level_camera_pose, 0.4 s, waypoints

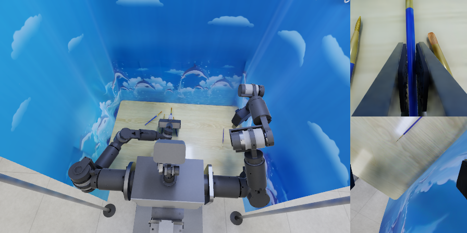R 404 951 537, 2 100 1, 80 -2 60, 86. L -6 1256 733, 4 71 70, 100 0 -6, 6. Camera 1273, 2 85 52, 100 -2 0
R601738384502600501580498560086 L498814433504571570600500494006

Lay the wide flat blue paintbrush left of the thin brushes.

L498811433504571570600500494000
